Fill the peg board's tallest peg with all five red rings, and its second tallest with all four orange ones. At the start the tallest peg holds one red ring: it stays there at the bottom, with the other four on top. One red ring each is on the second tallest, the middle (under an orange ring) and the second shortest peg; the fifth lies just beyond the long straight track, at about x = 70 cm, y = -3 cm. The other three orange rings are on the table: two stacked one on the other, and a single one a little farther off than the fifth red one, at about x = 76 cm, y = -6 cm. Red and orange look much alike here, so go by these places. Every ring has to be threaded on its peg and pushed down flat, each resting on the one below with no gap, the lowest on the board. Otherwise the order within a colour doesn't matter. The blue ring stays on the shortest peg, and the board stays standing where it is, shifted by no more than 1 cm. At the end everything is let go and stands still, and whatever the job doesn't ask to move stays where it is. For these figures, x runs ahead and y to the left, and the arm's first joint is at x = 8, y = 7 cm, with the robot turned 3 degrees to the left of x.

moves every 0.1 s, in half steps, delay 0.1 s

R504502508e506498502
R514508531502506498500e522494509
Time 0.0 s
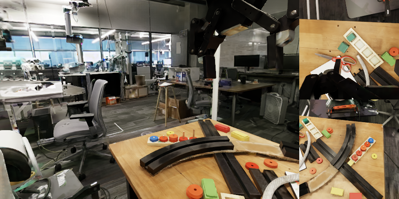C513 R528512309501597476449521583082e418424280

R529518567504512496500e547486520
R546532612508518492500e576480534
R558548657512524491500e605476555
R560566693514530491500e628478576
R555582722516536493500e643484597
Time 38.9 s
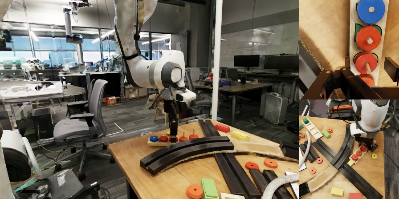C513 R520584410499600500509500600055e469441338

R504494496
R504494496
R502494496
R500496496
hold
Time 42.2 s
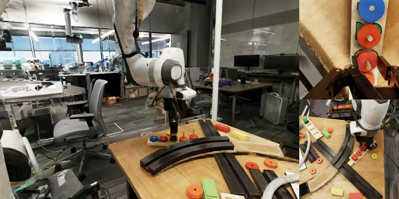C513 R520582409500600500508500600034e468440337

R498490498
R498486496
R498484496
R498484496498500500490
R498482498
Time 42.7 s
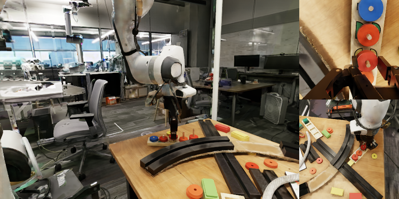C513 R520580409500600500508500600034e467439336

R498484498
R500484500
R500484500
R500484500
R500484500
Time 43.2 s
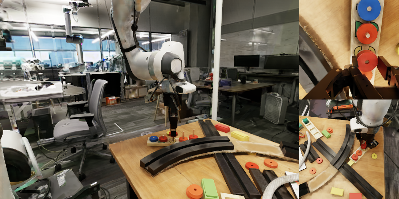C513 R520577409500600499508501600034e466438334

R500482500
R500482500
R502472500
R504460500502500500490
R528460497
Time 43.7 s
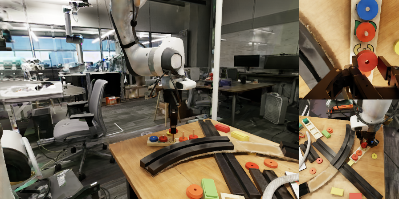C513 R520573409500600499508501600034e465436332

R550464496
R572474494
R582484498
R580492502
R571498509
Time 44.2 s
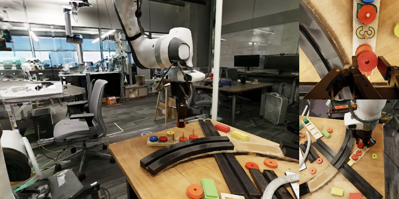C513 R529566406501600499510500599034e466435330

R549508514
R541514518
R537516518
R537516518
R537516516
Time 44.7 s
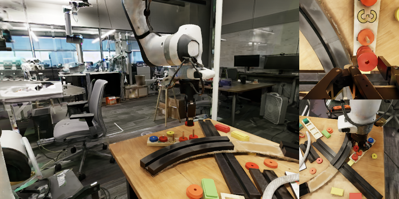C513 R536565405501600499510501600034e468436330

R531514517
R525520517
R519526517
R515530517
R515530517
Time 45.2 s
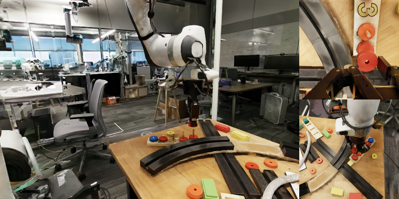C513 R539566405501600499510501600034e470437331

R515524517
R515518519
R517514519
R517514519
R515514519
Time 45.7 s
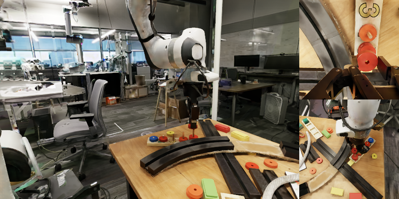C513 R539568405501600498509502600034e471438332

R513514517
R509512516
R503506512
R498502508
R496498504
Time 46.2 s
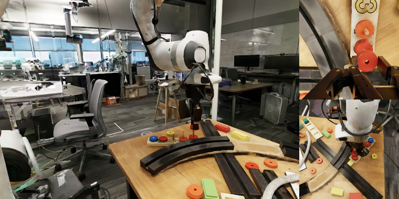C513 R541570406500600499508501600034e472440333

R496496500
R498496498
R498496496
R498496496
R498496496
R498496496
R496496498
R496496498
R496496496
R498498496
R498498496
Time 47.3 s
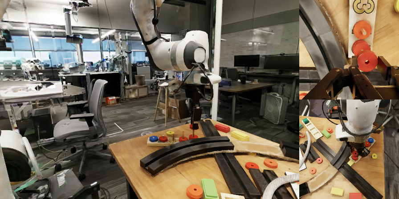C513 R541569407500600500508500600034e473440333

R496502496
R496502496
R496504496
R498502496
R498502498
hold
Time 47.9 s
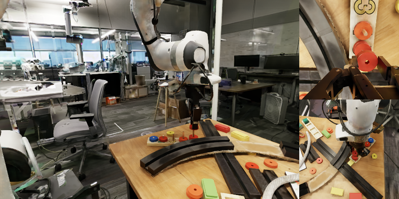C513 R541570407500600500508500600034e472440333

R500502500
hold
hold
R500504502
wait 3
R500504502
R500504502
R500504502
R502506502
R502508502
R502510502
R502514502
R502512502
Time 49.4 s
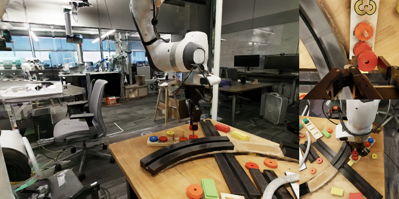C513 R540571407500600500508500600034e472440333

R502510502
R502508502
R502506502
R502504502
R502504502
R502502502
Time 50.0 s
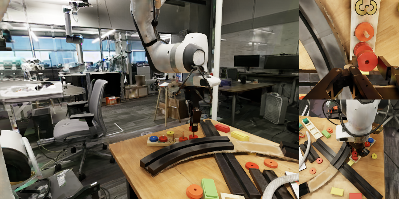C513 R540572407500600500508500600034e473440334

hold
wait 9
R502508502
R502516502
R504522504
R504524506
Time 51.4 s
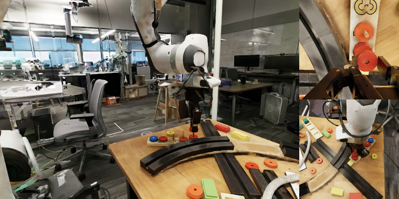C513 R540573407500600500508500600034e473441334

R504524504
R504522504
R502516504
R502514504
R502514502
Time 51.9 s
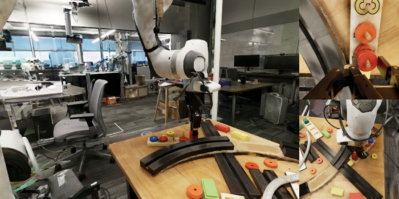C513 R541577407500600500508500600034e475443336

R500512502
R498510500
R498506498
hold
hold
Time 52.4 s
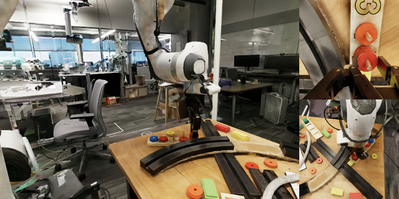C513 R541578407500600500508500600034e475444337

R498502498500500500521
R498500498500500500521
R498500498500500500520
R498498498500500500512
hold
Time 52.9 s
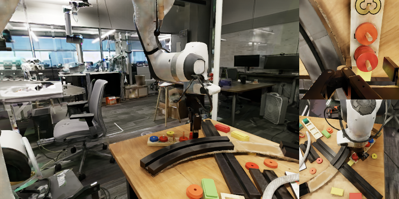C513 R541579407500600500508500600055e475444337

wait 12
R494484496
R492470494
R470468495
R448470497
R422480500
